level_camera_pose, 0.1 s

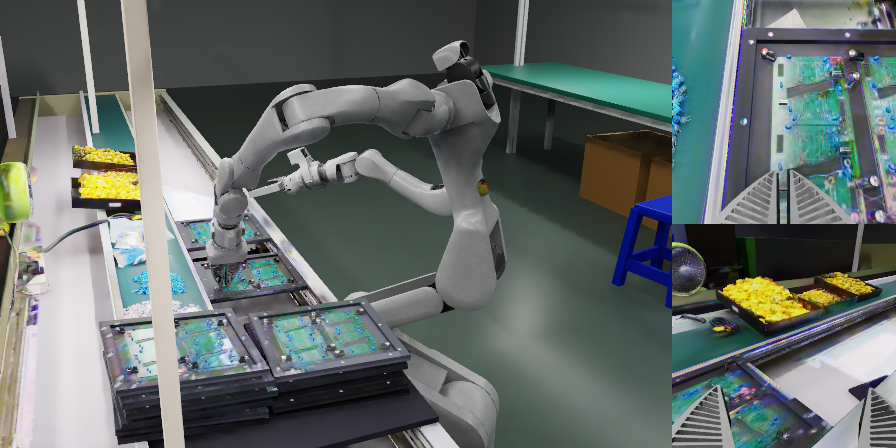R -246 698 2252, -86 33 38, 40 -2 92, 118. L -299 796 1733, -16 88 45, 94 0 33, 7. Base. Camera 806, 0 34 94, 100 0 0
R438675813414533538540498592118 L425699683484588545594500533007 B500500500

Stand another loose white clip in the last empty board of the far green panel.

R439675813414533538540498592118 L425699683484588545594500533000
